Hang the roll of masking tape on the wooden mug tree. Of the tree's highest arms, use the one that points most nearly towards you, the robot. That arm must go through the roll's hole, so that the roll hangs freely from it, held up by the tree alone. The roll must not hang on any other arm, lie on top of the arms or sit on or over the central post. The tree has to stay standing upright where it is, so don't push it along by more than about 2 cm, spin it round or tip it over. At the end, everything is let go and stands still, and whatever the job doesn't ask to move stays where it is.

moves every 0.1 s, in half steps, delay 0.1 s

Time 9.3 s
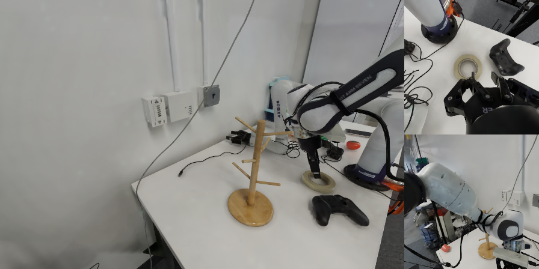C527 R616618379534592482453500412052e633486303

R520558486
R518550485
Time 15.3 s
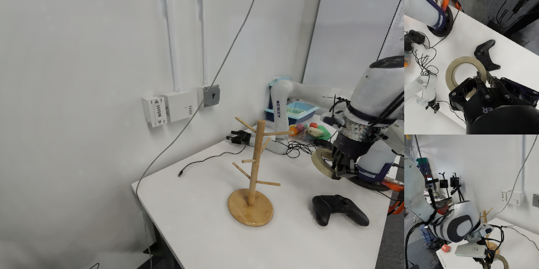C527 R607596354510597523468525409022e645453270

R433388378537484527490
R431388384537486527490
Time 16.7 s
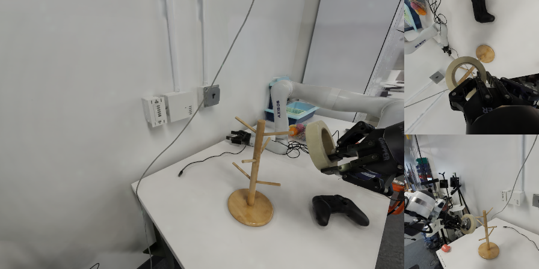C527 R569564325469572562475557422022e655445239

R475478530511502504490
R474478527511500504490
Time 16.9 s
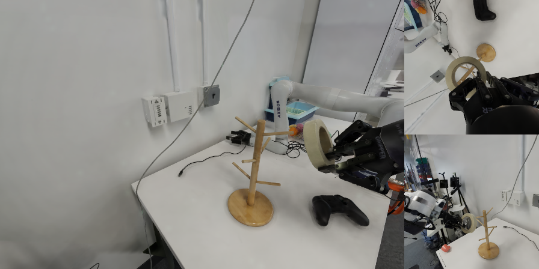C527 R568563326468571563474558422022e655445239

R479480525512500502490
R483482524510502501490
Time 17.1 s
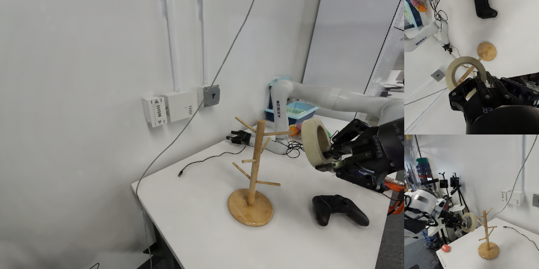C527 R567563327467570564474558423022e654446240

R487484521508502501490
R489484520508502501490
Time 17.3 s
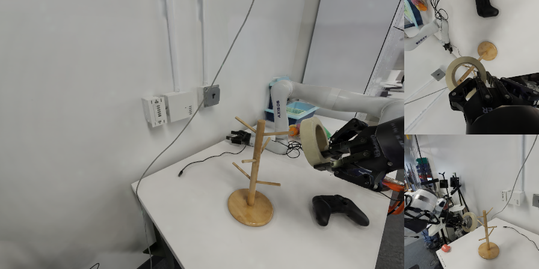C527 R566562327467569564474559423022e654446240

R490484518508502501490
R490484518508502501490
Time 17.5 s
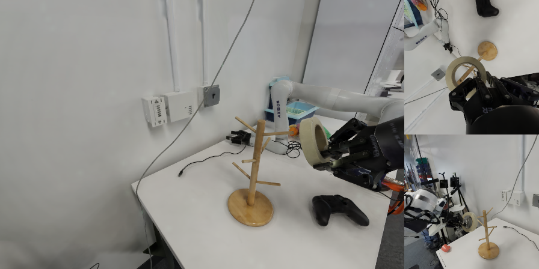C527 R566562327467569564474559423022e654446240

R491486514506502500490
R495490509
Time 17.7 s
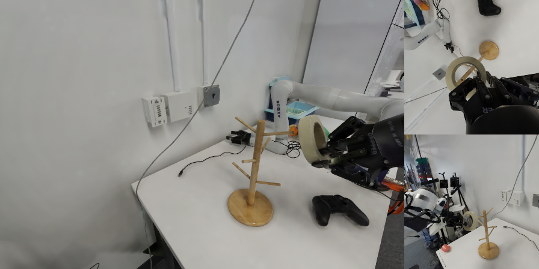C527 R565561328467568566474560425022e654446240

R498496506
hold
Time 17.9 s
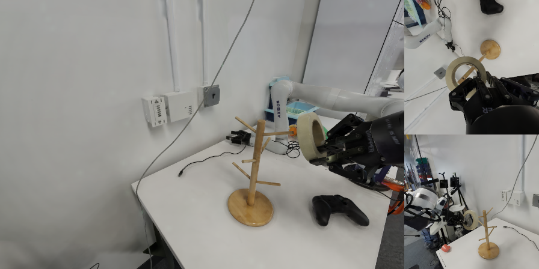C527 R565560329467567567474561426022e654446240

hold
hold
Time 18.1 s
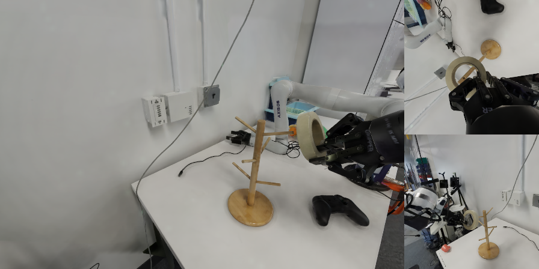C527 R564560329467567567473561426022e654446241

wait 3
R485512518
R471524537
R456534550
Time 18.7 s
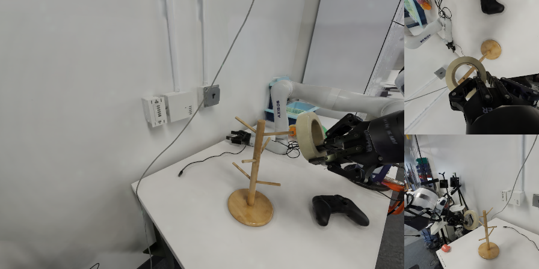C527 R564561330468567567473562426022e653446242

R446540554
R450538542
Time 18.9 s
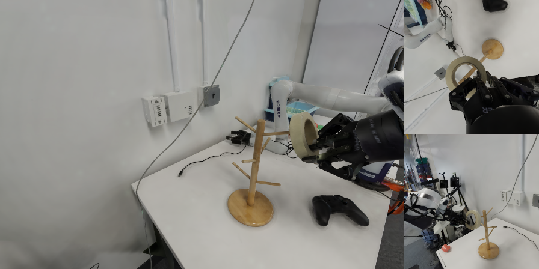C527 R562562334468567568473562426022e651446246

R454534537
R460526531
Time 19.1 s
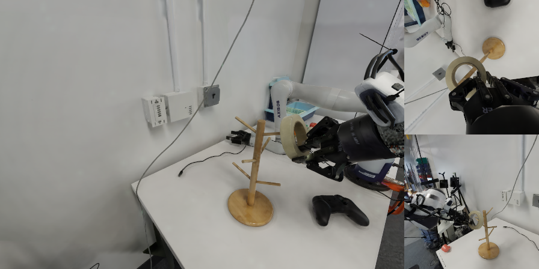C527 R559565337469567567473562426022e648447251

R466520526
R469516523
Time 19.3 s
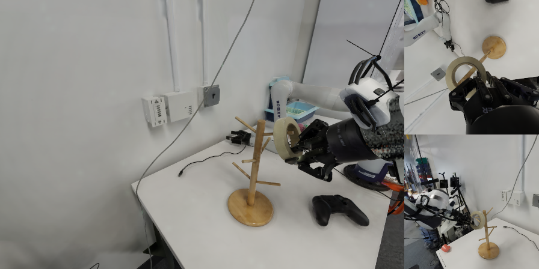C527 R556567339469567567473561426022e645449255

R475512519
R480510514
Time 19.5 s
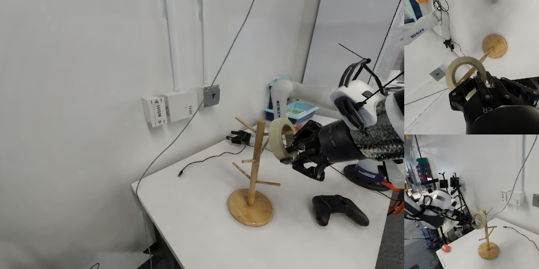C527 R554568341469568567473561426022e644449257

R487512508
R492516506
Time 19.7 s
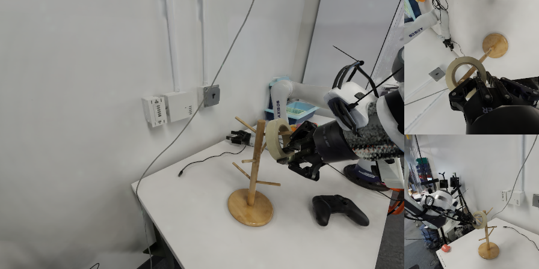C527 R553569342468568567473561425022e643450259

R497514503
R497512501
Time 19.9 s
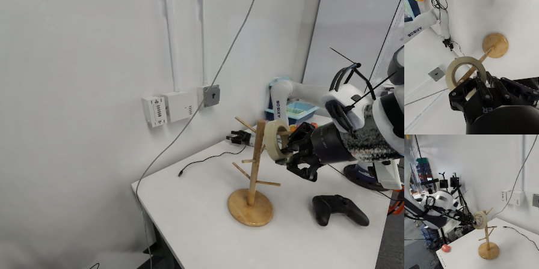C527 R552570342468568567473561425022e642451260

R499510502
R498506499
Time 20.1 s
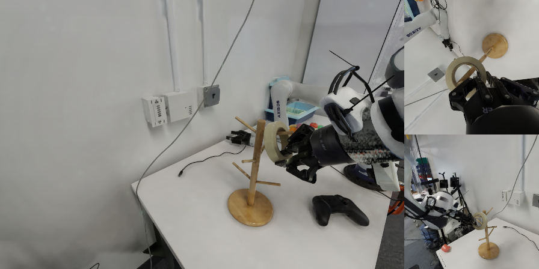C527 R552571342468568567473561425022e642451260

R498504499
hold
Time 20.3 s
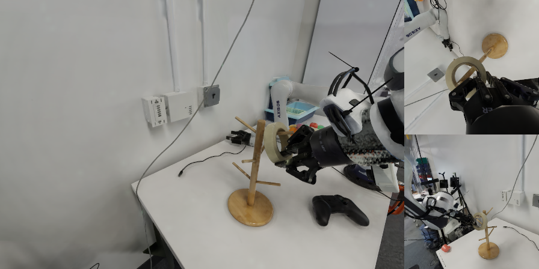C527 R552571342468568567473561425022e642451261

hold
hold
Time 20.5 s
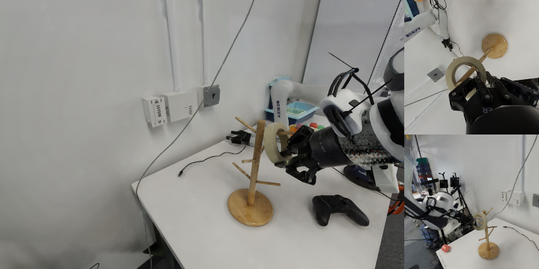C527 R552572342468568567473561425022e642451261

hold
R499500502501498503516
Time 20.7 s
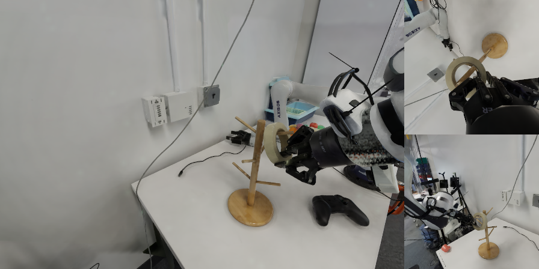C527 R552572342468568567473561425022e642451261

R499500502499500502516
R499500502499500502516
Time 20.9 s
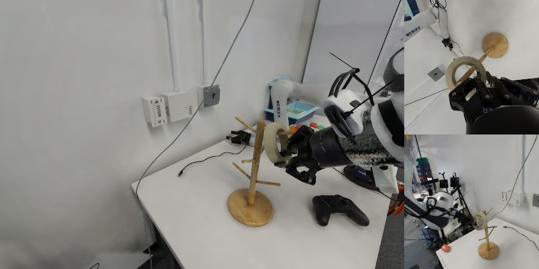C527 R552571342467567567473561426025e642451261

R502502501500500500509
R503504499
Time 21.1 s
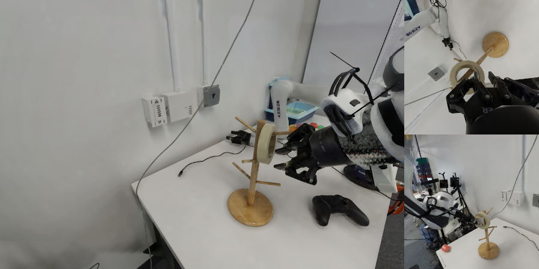C527 R552571342467567567473561426038e642451261

R505506497
R505504497
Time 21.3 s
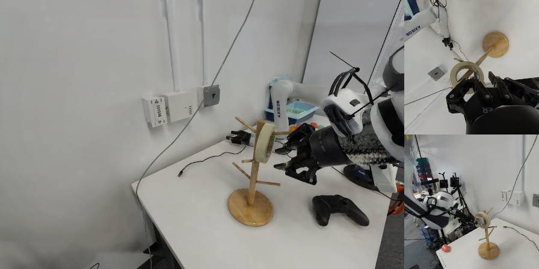C527 R552571342467567567473561426038e641451261

R503504499
R503502499
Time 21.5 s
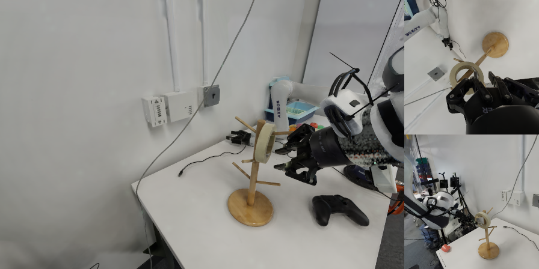C527 R552571342467567567473561426038e641451261

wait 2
R508488488
R515476475
R526454454
R535434434
